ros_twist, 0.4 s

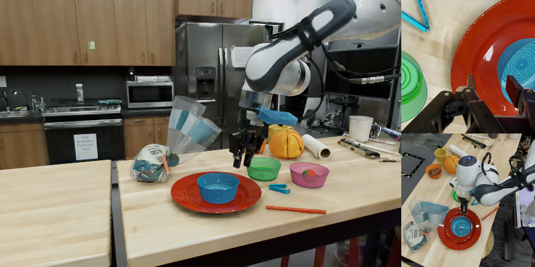R 484 101 87, 5 18 -98, -9 98 18, 44. Camera -63 645 373, 79 -57 -24, -59 -81 -1

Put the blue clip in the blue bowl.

twist: {linear: {x: -0.064, y: -0.115, z: -0.041}, angular: {x: -0.17, y: -0.14, z: 0.24}}
gripper: {position: 0.044}
